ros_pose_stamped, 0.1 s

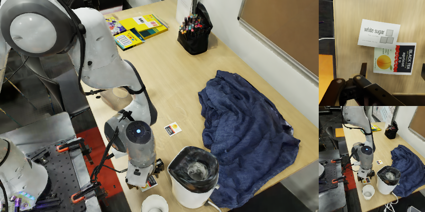R 377 -156 25, 0 -2 -100, 100 4 0, 82. Camera 261 -475 904, 30 55 -78, 88 -47 0
pose: {position: {x: 0.3767, y: -0.1556, z: 0.0249}, orientation: {x: 0.694, y: 0.720, z: -0.006, w: 0.009}}
gripper: {position: 0.0822}

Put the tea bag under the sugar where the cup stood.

pose: {position: {x: 0.3789, y: -0.1530, z: 0.0152}, orientation: {x: 0.704, y: 0.710, z: 0.001, w: -0.002}}
gripper: {position: 0.0817}
